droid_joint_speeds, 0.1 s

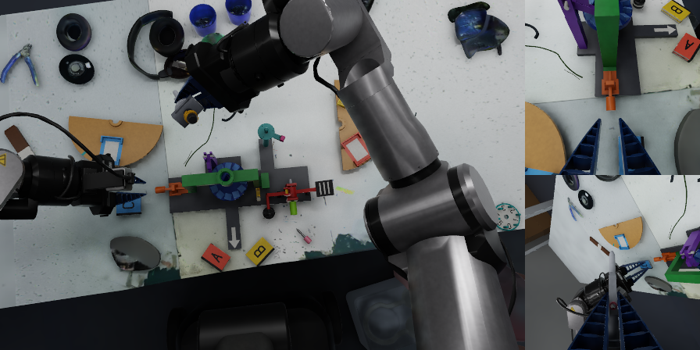R joints -67 -26 24 -58 -87 80 -33, 477 50 277, -1 77 -64, -50 -56 -66, 9. L joints -43 55 -55 -65 -64 -60 7, 375 201 60, -2 -63 -78, -100 3 0, 22. Camera 241 -57 859, 17 -2 -99, -11 -99 0

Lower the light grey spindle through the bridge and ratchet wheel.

[0.01, -0.01, 0.00, -0.01, 0.00, 0.00, 0.00, 1.00, 0.00, 0.00, 0.00, 0.00, 0.00, 0.00, 0.00, 0.79]
